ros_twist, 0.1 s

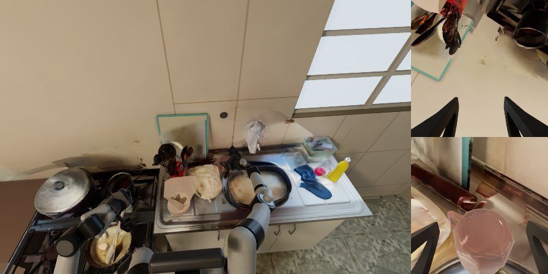R 663 -219 210, 66 62 -43, 69 -72 2, 89. L 284 262 508, 78 -2 -63, -31 86 -41, 47. Camera -129 -46 1221, 70 -4 -71, -8 -100 -2

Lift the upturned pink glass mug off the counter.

right_twist: {linear: {x: 0.015, y: -0.012, z: -0.040}, angular: {x: 0.00, y: 0.00, z: 0.00}}
right_gripper: {position: 0.090}
left_twist: {linear: {x: 0.000, y: 0.000, z: 0.000}, angular: {x: 0.00, y: 0.00, z: 0.00}}
left_gripper: {position: 0.048}
